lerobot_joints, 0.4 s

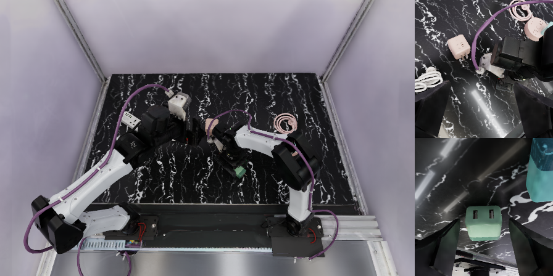R joints 42 110 72 -53 0 -4, 224 -107 20, -1 -1 -100, 71 -70 0, 65. L joints -40 66 62 -22 1 -13, 275 65 267, 68 -59 -43, -56 -80 21, 86. Camera -161 1 955, 50 2 -87, 1 -100 -2
{"right_j1.pos": 41.8, "right_j2.pos": 109.7, "right_j3.pos": 71.8, "right_j4.pos": -53.4, "right_j5.pos": -0.2, "right_j6.pos": -3.5, "right_grip.pos": 75, "left_j1.pos": -39.9, "left_j2.pos": 65.6, "left_j3.pos": 62.1, "left_j4.pos": -21.9, "left_j5.pos": 1.3, "left_j6.pos": -13.0, "left_grip.pos": 100}

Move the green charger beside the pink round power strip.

{"right_j1.pos": 41.8, "right_j2.pos": 109.7, "right_j3.pos": 71.8, "right_j4.pos": -53.4, "right_j5.pos": -0.2, "right_j6.pos": -3.5, "right_grip.pos": 29, "left_j1.pos": -39.9, "left_j2.pos": 65.6, "left_j3.pos": 62.1, "left_j4.pos": -21.9, "left_j5.pos": 1.3, "left_j6.pos": -13.0, "left_grip.pos": 100}
